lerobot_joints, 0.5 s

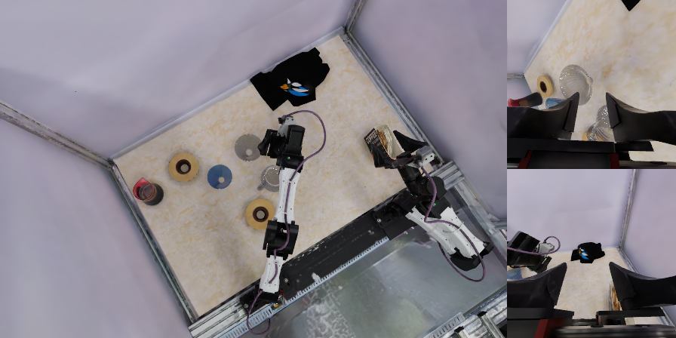R joints 12 12 23 3 14 2, 238 -296 305, 98 -4 21, -2 -100 -9, 91. L joints -41 130 114 -40 -30 6, 463 14 111, 69 5 -72, -43 -78 -46, 54. Camera 188 241 1441, 17 -10 -98, -52 -85 0
{"right_j1.pos": 11.9, "right_j2.pos": 11.8, "right_j3.pos": 23.1, "right_j4.pos": 2.7, "right_j5.pos": 13.7, "right_j6.pos": 1.7, "right_grip.pos": 100, "left_j1.pos": -41.1, "left_j2.pos": 130.1, "left_j3.pos": 114.3, "left_j4.pos": -39.6, "left_j5.pos": -29.8, "left_j6.pos": 5.8, "left_grip.pos": 59}

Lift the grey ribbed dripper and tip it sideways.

{"right_j1.pos": 11.9, "right_j2.pos": 11.8, "right_j3.pos": 23.1, "right_j4.pos": 2.7, "right_j5.pos": 13.7, "right_j6.pos": 1.7, "right_grip.pos": 100, "left_j1.pos": -41.8, "left_j2.pos": 132.2, "left_j3.pos": 118.9, "left_j4.pos": -42.7, "left_j5.pos": -31.6, "left_j6.pos": 6.3, "left_grip.pos": 58}
